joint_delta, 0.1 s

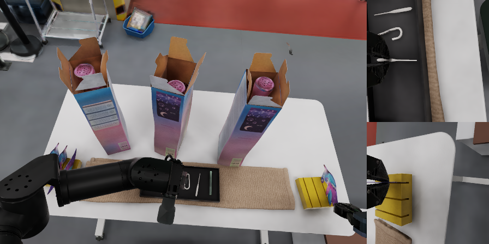R joints 97 -76 -61 -98 100 -15 -7, 337 -584 70, 56 4 -83, -6 100 0, 1. L joints -69 22 -95 -91 -51 -21 -68, 434 -16 35, 29 -5 -96, 17 98 0, 5. Camera 156 2 937, 50 -5 -86, -1 -100 5

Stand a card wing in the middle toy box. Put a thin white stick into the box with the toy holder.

R490548432452512426488499 L478511519470524496473495
